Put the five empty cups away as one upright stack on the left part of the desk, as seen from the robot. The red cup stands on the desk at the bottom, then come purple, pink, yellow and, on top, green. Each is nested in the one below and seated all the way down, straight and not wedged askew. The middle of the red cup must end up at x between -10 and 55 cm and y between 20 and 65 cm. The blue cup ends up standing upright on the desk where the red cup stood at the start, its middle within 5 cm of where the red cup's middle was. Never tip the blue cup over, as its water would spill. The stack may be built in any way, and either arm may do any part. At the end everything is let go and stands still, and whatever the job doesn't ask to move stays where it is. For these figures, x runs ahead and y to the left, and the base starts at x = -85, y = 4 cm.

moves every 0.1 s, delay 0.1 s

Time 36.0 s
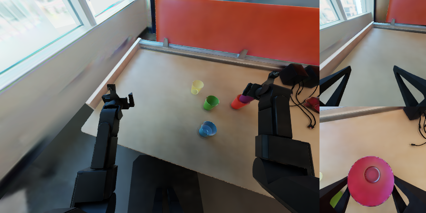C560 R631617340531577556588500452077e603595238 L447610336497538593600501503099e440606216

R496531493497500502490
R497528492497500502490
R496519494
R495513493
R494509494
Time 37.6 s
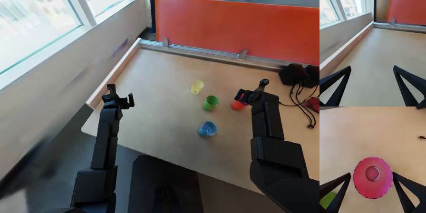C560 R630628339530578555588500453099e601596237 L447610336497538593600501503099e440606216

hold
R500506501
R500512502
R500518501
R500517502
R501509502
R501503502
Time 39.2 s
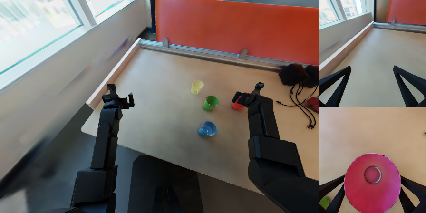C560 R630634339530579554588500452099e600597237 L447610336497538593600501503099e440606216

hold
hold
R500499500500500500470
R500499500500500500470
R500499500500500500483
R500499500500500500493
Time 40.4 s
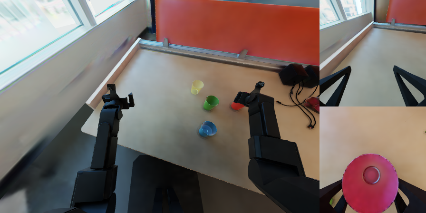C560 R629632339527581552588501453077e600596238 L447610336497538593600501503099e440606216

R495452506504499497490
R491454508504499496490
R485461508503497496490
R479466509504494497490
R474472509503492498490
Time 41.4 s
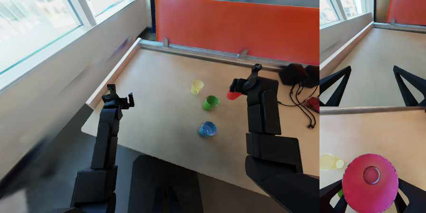C560 R606610344518580557595500470077e598596243 L447610336497538593600501503099e440606216

R435491515503485500490
R433492515502484500490
R433491515502484499490
R433491515502484499490
R434493514502484500490e485499521
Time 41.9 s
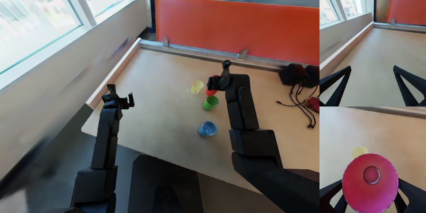C560 R574609351501579561600501497077e590598250 L447610336497538593600501503099e440606216

R438495513502485500490e485497522
R446499511501487499490
R448502510500488501490
R453504510500489500490
R459506509500491500490
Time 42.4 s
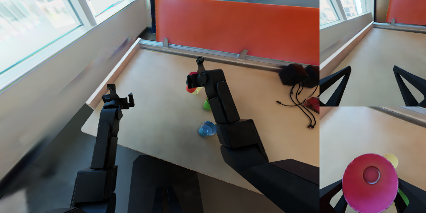C560 R546608356487578561598500522077e582598259 L447610336497538593600501503099e440606216

R464510507499493500490
R467514506499495500490
R472519505
R477522504
R482528502
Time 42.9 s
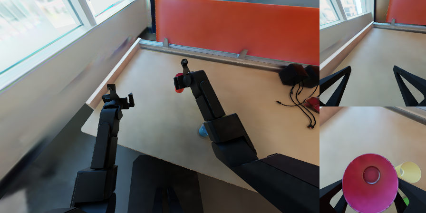C560 R530614360480578560595501531077e575598264 L447610336497538593600501503099e440606216

R486531502
R493534499
R497534497
R499530496
R499527494
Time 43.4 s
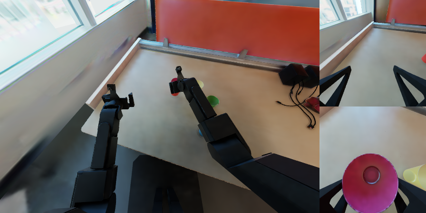C560 R526627363480577561595501530077e571598264 L447610336497538593600501503099e440606216

R497521493
R497517492
R497512493
R497508493
R497506494
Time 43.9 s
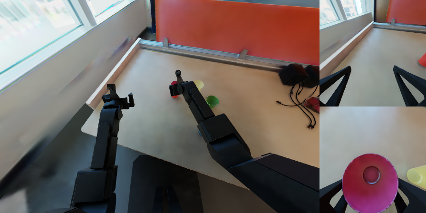C560 R526632363480578560595501530077e570598264 L447610336497538593600501503099e440606216

R497506494
R497505494
R497505494
R497504495
R498502497
hold
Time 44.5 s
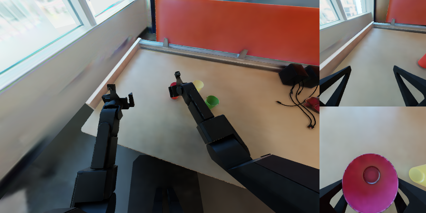C560 R525634361481578559595501530077e570599263 L447610336497538593600501503099e440606216

hold
hold
R500499500500500500524
R500499500500500500524
R500499500500500500517
hold
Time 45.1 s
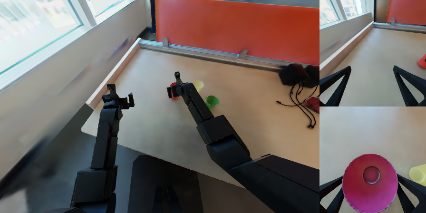C560 R525634361481578559595500530098e570599263 L447610336497538593600501503099e440606216

hold
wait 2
R500486500
R500473500
R499458503503499501500
R501452505504500501500
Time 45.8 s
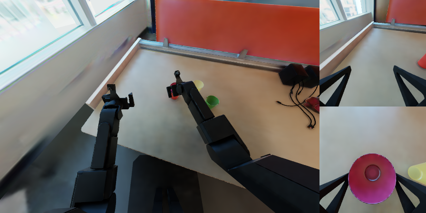C560 R524630359481580557595501531099e570599263 L447610336497538593600501503099e440606216

R507456504503501501500
R512460504504500501500
R526467501504503501500
R540474496503506500500
R553484488503511500500
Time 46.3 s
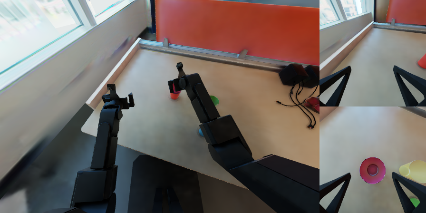C560 R528615357481579558595500531099e572599262 L447610336497538593600501503099e440606216

R559495478501514500500
R562500474500514500500
R564494477502514499500
R559495480502514499500
R553500481501513500500
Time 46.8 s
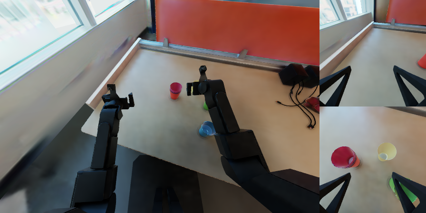C560 R555615347495579561600501508099e583601248 L447610336497538593600501503099e440606216

R547510482501511500500
R546515483501510499500
R539519484499509499500
R534518487499508500500
R527515491499505500500
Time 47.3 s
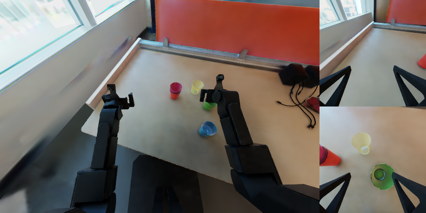C560 R573621340506578563600500491099e588602236 L447610336497538593600501503099e440606216

R524514492
R517508495
R511503497
R508501499
R507501499
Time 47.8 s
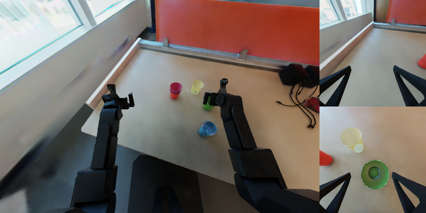C560 R579625338508578562599500487099e590602233 L447610336497538593600501503099e440606216

R508501499
R507501499
R507501499
R503501499
hold
hold
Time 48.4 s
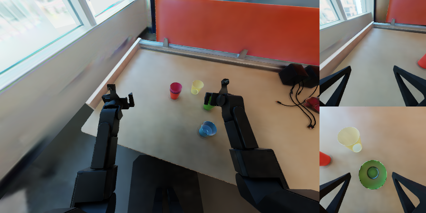C560 R580625337508578562599500487099e590602232 L447610336497538593600501503099e440606216

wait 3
R500505501
R499511502
R499518501
R497521501
R496518499
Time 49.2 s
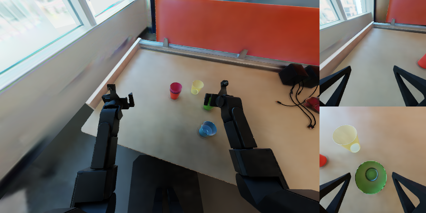C560 R582629339509577563599499486099e591601232 L447610336497538593600501503099e440606216

R496514499
R495507500
R494503500
R493500500
R493499500
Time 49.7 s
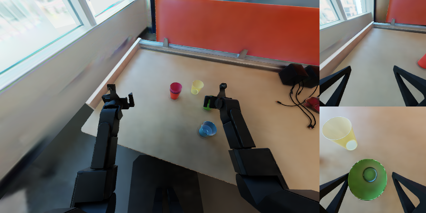C560 R583634338510578562599499486099e590602232 L447610336497538593600501503099e440606216

R494499501
R495499501
R497499500
R499498500
R499498500
